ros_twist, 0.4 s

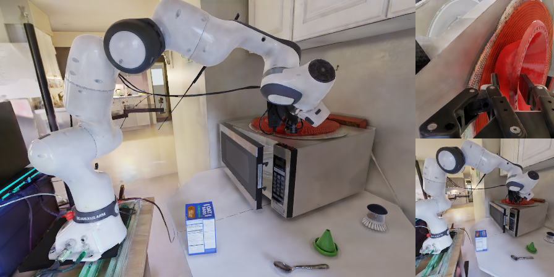R 708 126 356, 20 79 -59, 16 56 81, 31. Camera 279 -616 551, 14 95 -28, 99 -16 -5

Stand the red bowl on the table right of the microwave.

twist: {linear: {x: 0.002, y: 0.007, z: -0.005}, angular: {x: 0.00, y: 0.00, z: 0.00}}
gripper: {position: 0.030}
